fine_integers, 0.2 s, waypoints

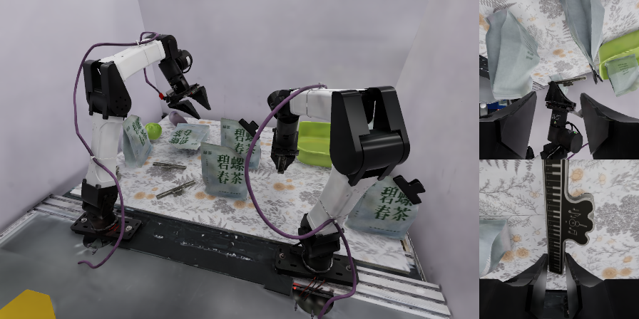R 255 -194 131, 39 0 -92, -2 -100 -1, 19. L 364 107 243, 4 -41 -91, 91 -37 20, 55. Camera -365 -186 576, 80 17 -57, 20 -98 -1
25470,-19395,13108,-30767,356,-6315,1878,36371,10683,24261,23151,14945,-2682,5505

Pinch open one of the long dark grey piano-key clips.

17809,-13966,24046,-27100,-9882,-9306,0,30683,15280,24499,25796,9071,-476,5560
